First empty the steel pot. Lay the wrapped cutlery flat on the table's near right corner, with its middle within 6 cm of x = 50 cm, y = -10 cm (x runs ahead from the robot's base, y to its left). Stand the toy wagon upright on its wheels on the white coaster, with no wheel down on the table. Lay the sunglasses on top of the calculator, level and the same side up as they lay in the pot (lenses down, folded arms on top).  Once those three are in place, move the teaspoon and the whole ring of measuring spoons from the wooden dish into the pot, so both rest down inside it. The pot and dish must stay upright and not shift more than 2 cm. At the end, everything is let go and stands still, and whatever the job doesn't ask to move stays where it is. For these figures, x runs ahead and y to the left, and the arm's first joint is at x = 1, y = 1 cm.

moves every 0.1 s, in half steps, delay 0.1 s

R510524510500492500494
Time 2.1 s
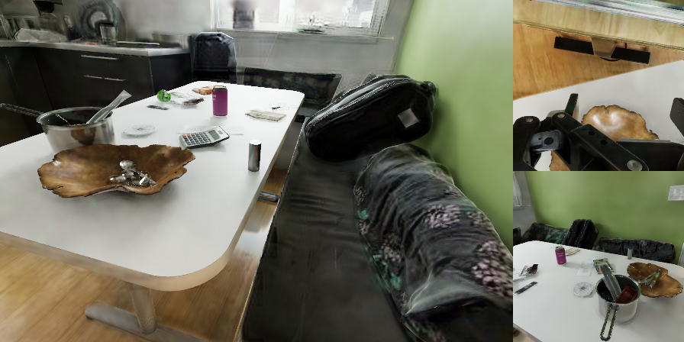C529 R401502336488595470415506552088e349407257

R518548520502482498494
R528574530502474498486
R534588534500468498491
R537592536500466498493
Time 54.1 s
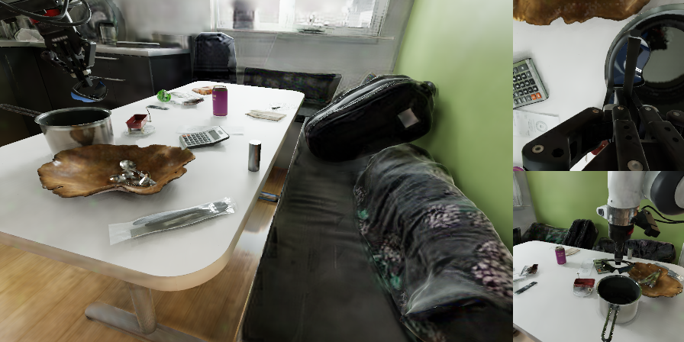C529 R399541417527596503404527496007e375414315

R561514541495498505493
R571516549495498505493
R557516542495498505493
R558522545495498505493
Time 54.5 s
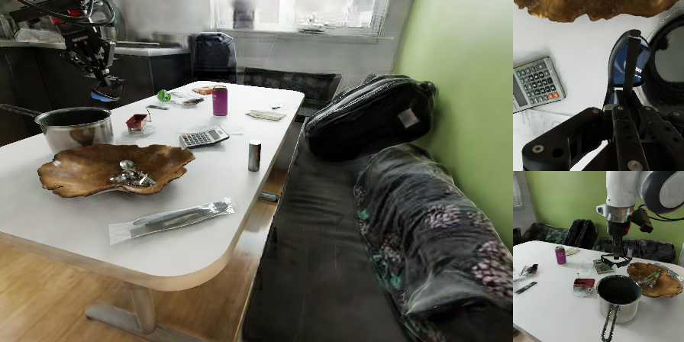C529 R410541421528596503404528496007e378416318

R562526547495498505493
R573528552495498505493
R556526544495498505493
R560532547495498505493
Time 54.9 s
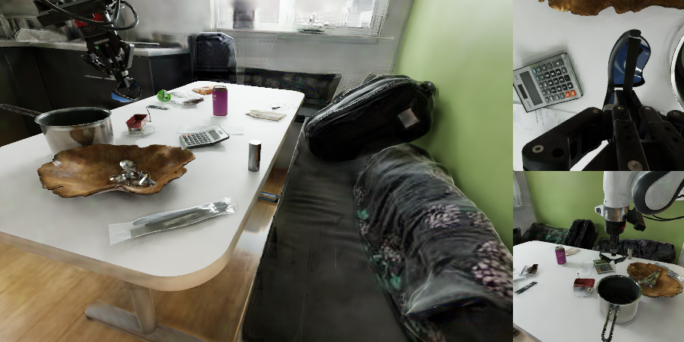C529 R419542424528596503404528496007e381418321

R564536548495498505493
R573540552495498505493
R556536544495500505493
R560542545494500507493
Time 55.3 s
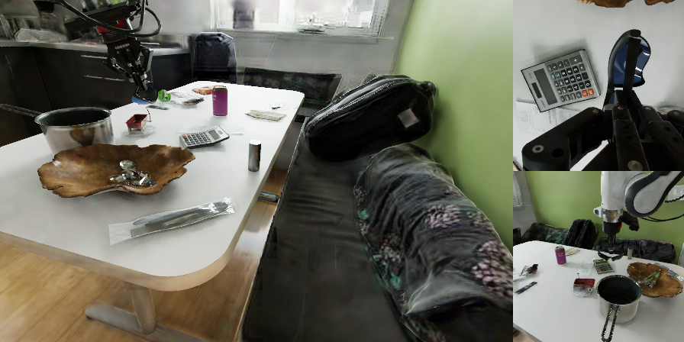C529 R429545428529596503404529496007e385423326

R562546547496498507493
R571550549496498507493
R555544542495498505493
R558548545495498505493
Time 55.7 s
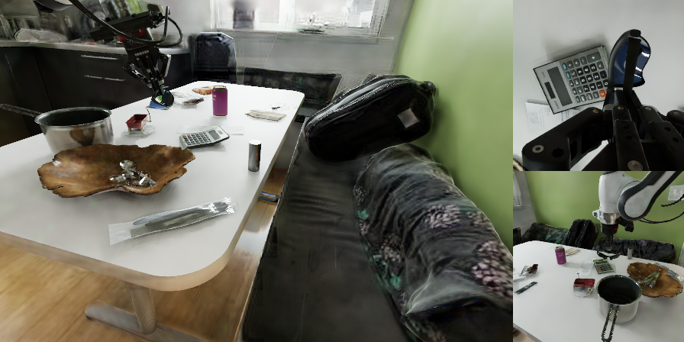C529 R439548431529596502404529496007e390428330

R560552547497498505493
R571556551496498507493
R555550542496498507493
R555554542494498507493
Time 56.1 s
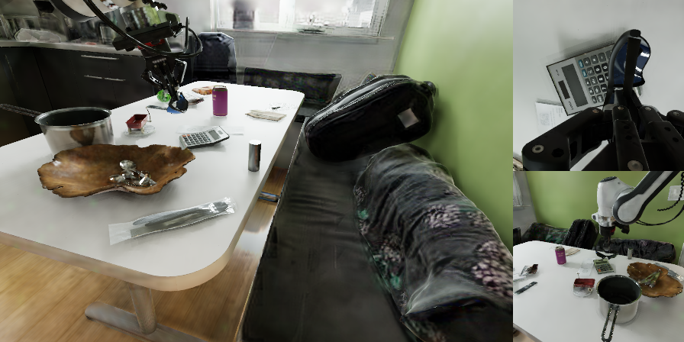C529 R449553436529596503404529496007e394435334

R547556538494498507493
R545556540494498507493
R539554537496500507493
R530548531497500505493
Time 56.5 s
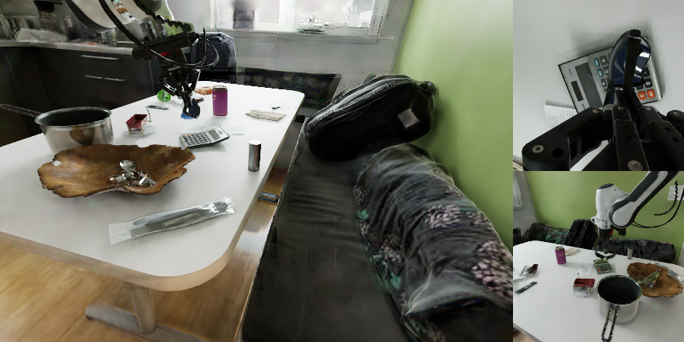C529 R456558439529596502404529496007e398441337

R519548524497498505493
R508546520496498507493
R501544516496498507493
R499542516496498507493
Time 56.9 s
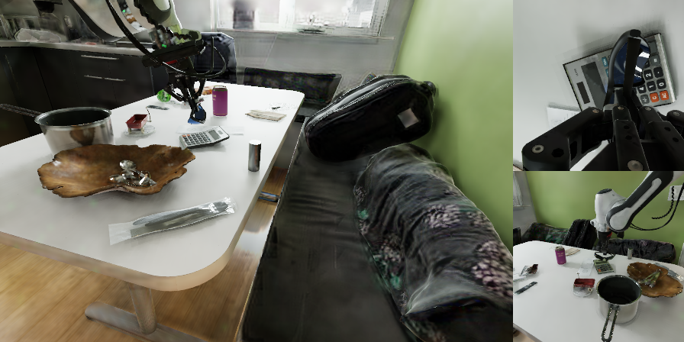C529 R459562440529596502404529496007e400446339

R499542514496498507493
R499542514497498505493
R499542514497498505493
R499536514497498505493
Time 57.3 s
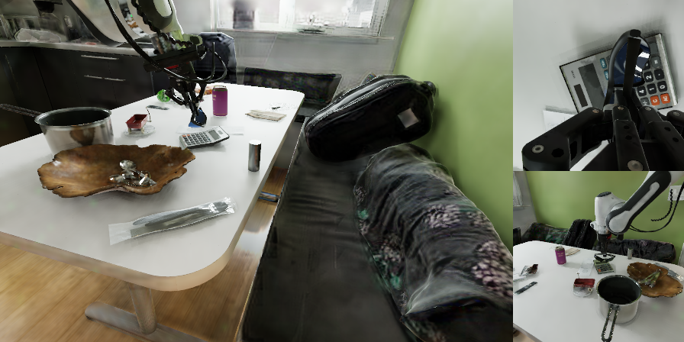C529 R459564440529596502404529496007e400448340

R499530514
R499526514
R497524514
R498522512
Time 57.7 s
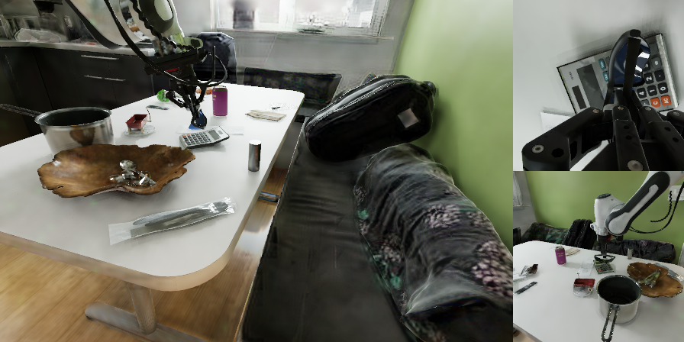C529 R459565440529596501404529496007e400449341

R498522512
R498520512
R498512510
R498504508
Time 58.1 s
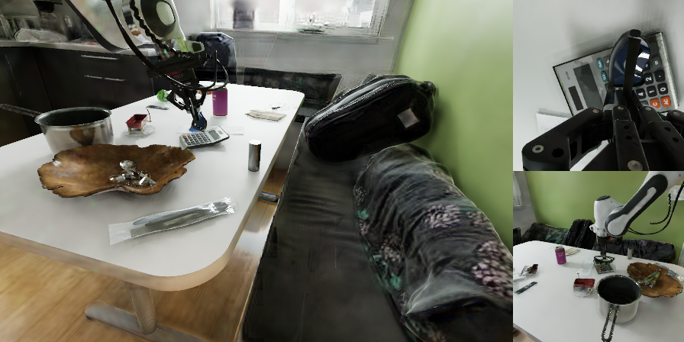C529 R459568441527596501404527495007e401451342

R497498504
R498496502
R498496498
R499498496
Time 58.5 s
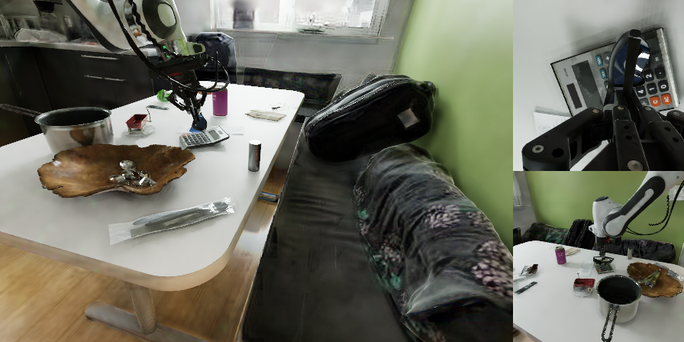C529 R459569442527596501404527495007e401453342

R499498496
R499498496
R499498496
R499498496
R499498496
R499498496
R499508496
R499514496500498498493
R499520496
R498524498
R500526500501498494493
R501526504501496494493
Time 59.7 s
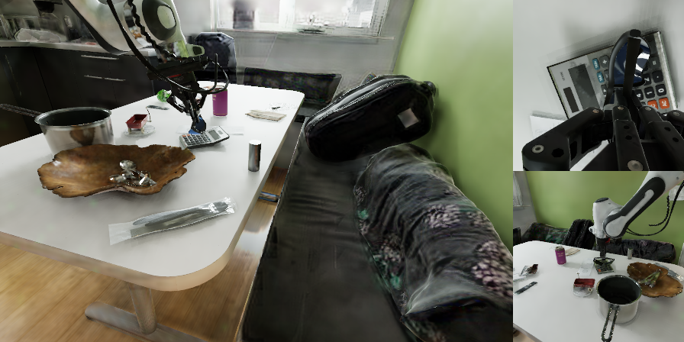C529 R458571441526596499404526494007e401453343

R501524506504496493493
R502518509504496493493
R506512509505498495493
R509508508505498495493
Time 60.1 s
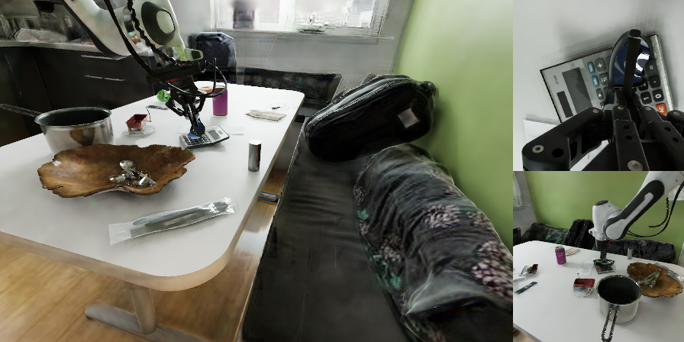C529 R457573441527596499404526493007e400454343

R508506510505498495493
R508504510505498495493
R508504510505498495493
R507506507505498495493
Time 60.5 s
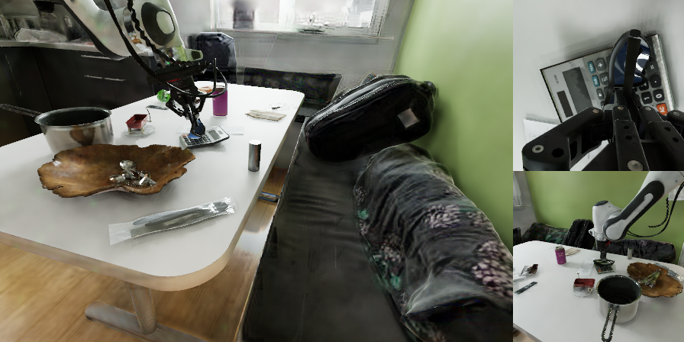C529 R458573441527596500404527492007e400454343

R504506503
R502504500
hold
hold
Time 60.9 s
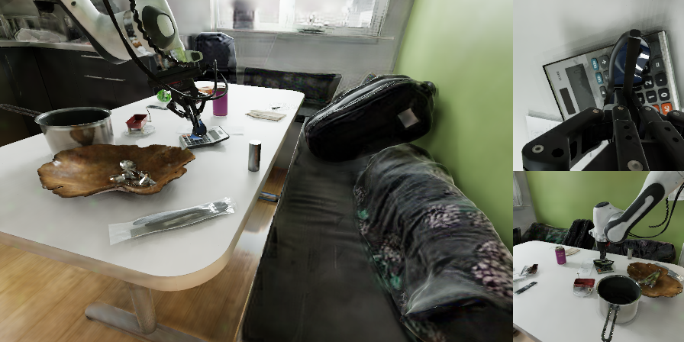C529 R458574442529596502405529492007e400455344

R498498498500502500523
R498498498500502500523
R498498498500500500522
R498498500500500500513
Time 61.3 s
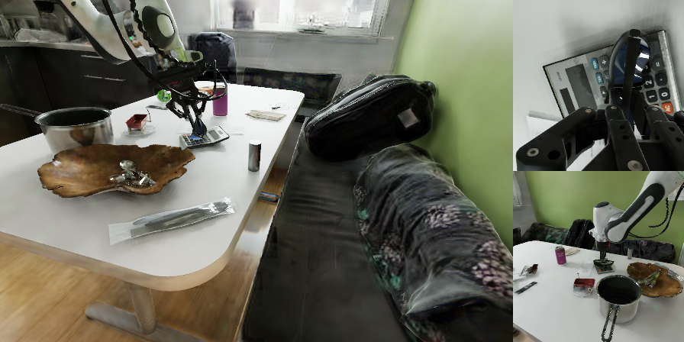C529 R458574442529596502405529493026e400455344

hold
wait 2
R492470498
R484444499
R478406487497496504500
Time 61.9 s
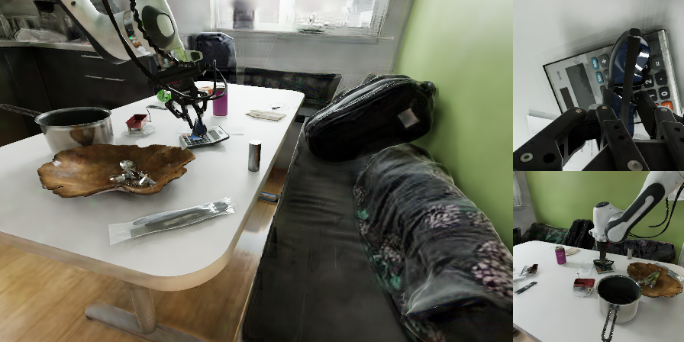C529 R458571443530595503405530493030e400451342

R473380474493490507500
R467398444485478513500
R462424419479466522500
R461460402476460528494
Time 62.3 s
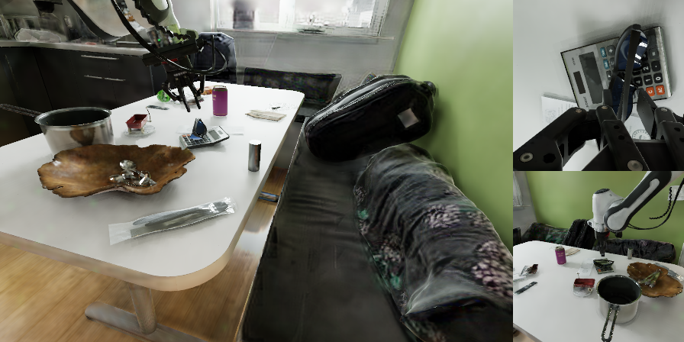C529 R455557439527596501405527482030e399443338

R462484396473456531494
R460494396475454532494
R457496401475452532500
R454494399477454532500
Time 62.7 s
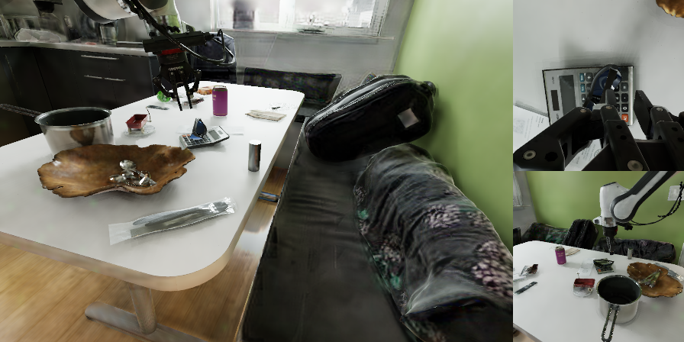C529 R452557425516599493410512459022e402436331

R452490398477454532500
R459488422483466525500
R461488422485468523500
R458492418485470523500
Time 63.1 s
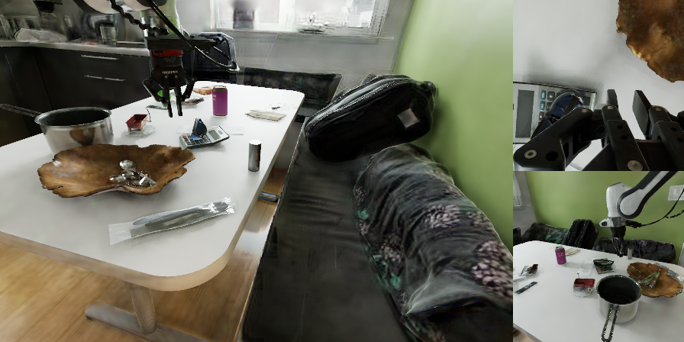C529 R449558413509599486418499443022e403432326

R457494411487470524500
R458496406487472522495
R457496401490476520495
R456498399490478518500
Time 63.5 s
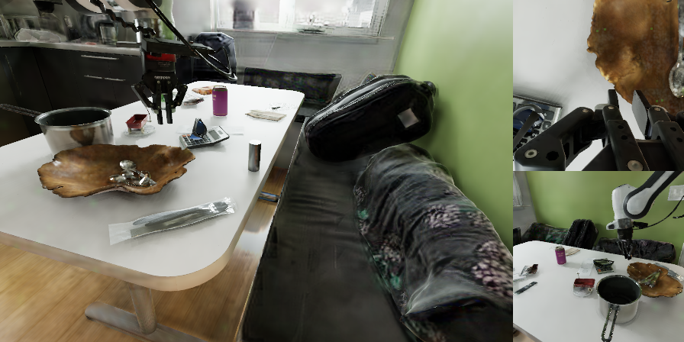C529 R445560402504598481425490435017e403429323

R463492423495484515500
R464496425497486514500
R464500427499486514500
R461508421499484514500
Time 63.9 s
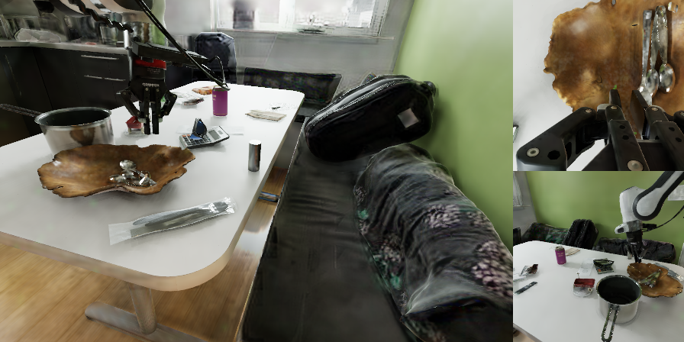C529 R441562389501597475430483430017e402425319

R469502441501488513500
R476516458502492511500
R481524474504494509500
R483532482505494507500
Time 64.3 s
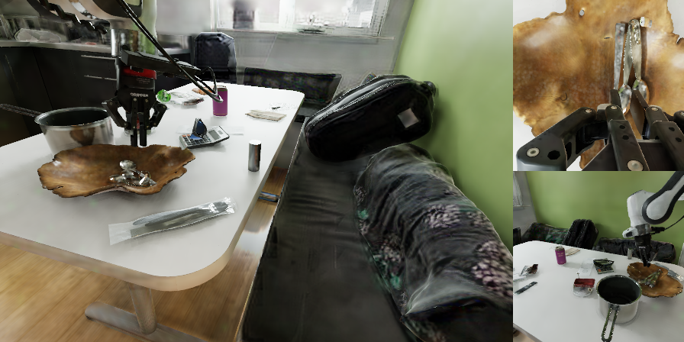C529 R437567379499596473434479428017e401423316

R488534487505494507500
R496532497505494505500
R503530505505494505500
R508528510503494505500
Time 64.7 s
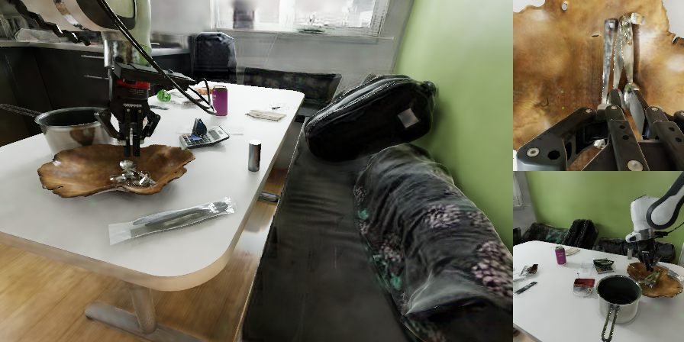C529 R435571377498596474435479427017e402423316

R510526512504496503500
R509526514504496503500
R509524516504496503500
R509524516
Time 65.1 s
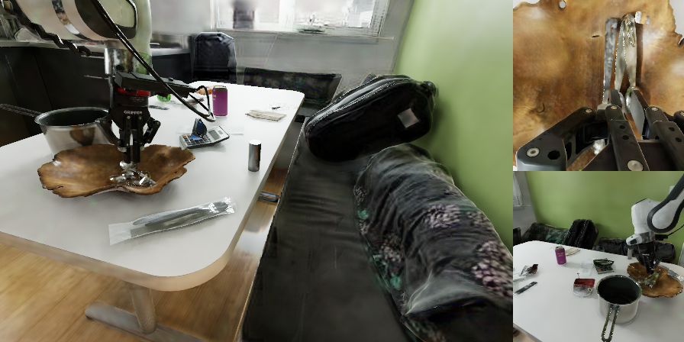C529 R435574376497596474435479427017e403425317

R509520518
R510514518
R510508518
R512504521
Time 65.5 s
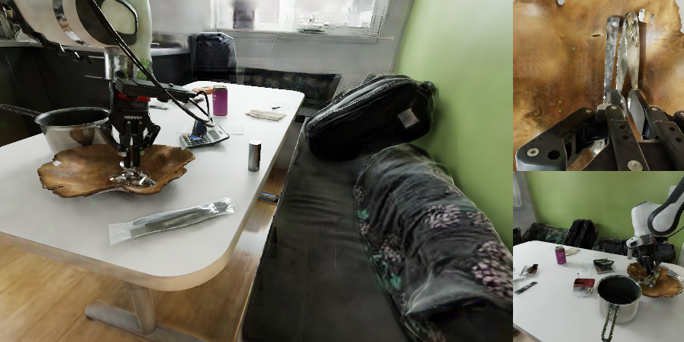C529 R435576376497597474436478427017e404426318

R512504521
R510504518
R507504514
R504504509
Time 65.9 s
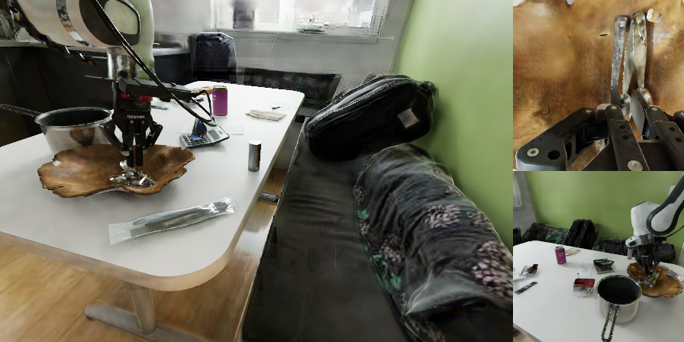C529 R436576378497597475436479426017e405427318

R501502504
hold
hold
R497496495
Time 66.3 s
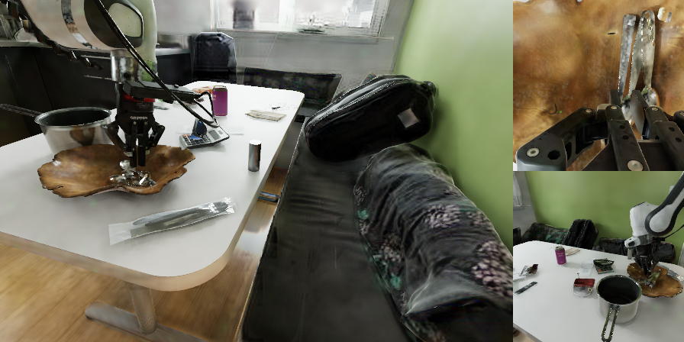C529 R437577379497597475437479426017e405428319

R497496495
R497496495
R497496495
R497496495
R497496495
R497496495
R497504495
R497510495
R497516493
R497518493
R499522496
R500526498
